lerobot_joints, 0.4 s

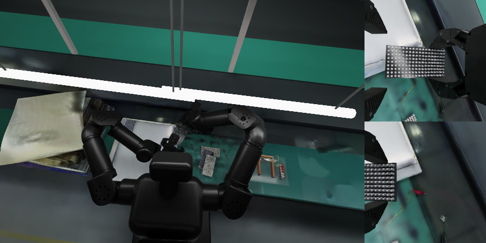R joints -128 -22 135 -116 160 -20 -38, 457 -47 160, 26 11 -96, -43 -88 -21, 67. L joints -108 30 -129 -145 121 -11 79, 354 7 153, 65 -11 -75, -40 -89 -21, 91. Camera -147 -40 1260, 52 0 -86, 5 -100 2
{"right_j1.pos": -128.1, "right_j2.pos": -21.7, "right_j3.pos": 135.4, "right_j4.pos": -116.3, "right_j5.pos": 159.7, "right_j6.pos": -19.7, "right_j7.pos": -38.5, "right_grip.pos": 62, "left_j1.pos": -108.3, "left_j2.pos": 29.5, "left_j3.pos": -129.0, "left_j4.pos": -144.7, "left_j5.pos": 121.0, "left_j6.pos": -11.3, "left_j7.pos": 79.3, "left_grip.pos": 84}

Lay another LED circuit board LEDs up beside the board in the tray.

{"right_j1.pos": -128.0, "right_j2.pos": -21.2, "right_j3.pos": 136.3, "right_j4.pos": -116.6, "right_j5.pos": 159.4, "right_j6.pos": -19.7, "right_j7.pos": -37.3, "right_grip.pos": 52, "left_j1.pos": -109.9, "left_j2.pos": 27.6, "left_j3.pos": -130.1, "left_j4.pos": -144.3, "left_j5.pos": 122.2, "left_j6.pos": -12.8, "left_j7.pos": 78.5, "left_grip.pos": 84}
